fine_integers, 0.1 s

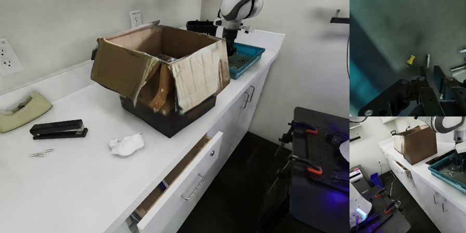R 590 -368 34, 0 0 -100, -71 71 0, 18. Camera 398 623 439, 35 -68 -64, -89 -45 -1
58963,-36820,3357,12013,-29026,-51,1812

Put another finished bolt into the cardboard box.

58800,-36823,2910,12050,-29008,-71,1838
